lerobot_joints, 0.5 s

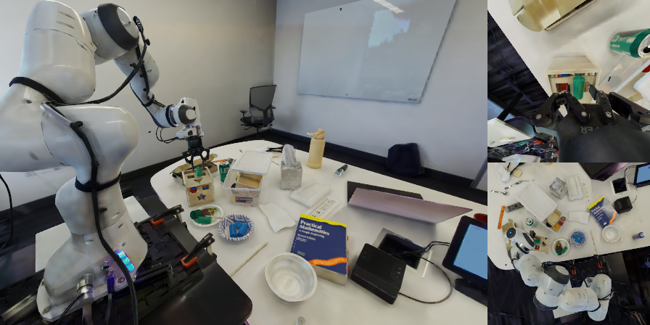R joints 64 42 -27 -109 18 133 142, 455 339 164, -10 -19 -98, 90 -43 -1, 50. Camera 0 -485 631, 62 65 -44, 72 -70 -2
{"j1.pos": 64.4, "j2.pos": 42.0, "j3.pos": -26.8, "j4.pos": -109.2, "j5.pos": 17.7, "j6.pos": 133.4, "j7.pos": 142.4, "grip.pos": 57}

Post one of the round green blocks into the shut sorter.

{"j1.pos": 64.2, "j2.pos": 41.9, "j3.pos": -26.0, "j4.pos": -111.5, "j5.pos": 18.2, "j6.pos": 137.5, "j7.pos": 140.8, "grip.pos": 57}
